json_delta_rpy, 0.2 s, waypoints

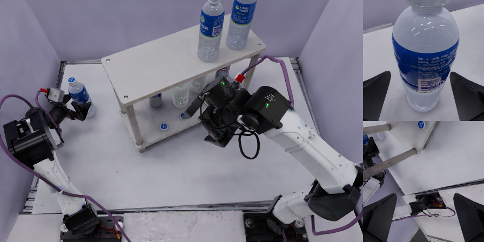R 206 -41 314, 49 32 -81, -46 -70 -55, 84. L 470 410 93, 89 -45 -2, -45 -89 3, 87. Camera -169 14 942, 53 -1 -85, -2 -100 0

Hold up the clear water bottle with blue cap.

{"right": {"position": {"x": -0.1, "y": -0.1, "z": 0.1}, "rotation": {"roll": 0.0, "pitch": 0.0, "yaw": -0.1}}, "left": {"position": {"x": 3.4, "y": -6.1, "z": -1.5}, "rotation": {"roll": 0.3, "pitch": -0.9, "yaw": -0.4}, "grip": 1.00}}
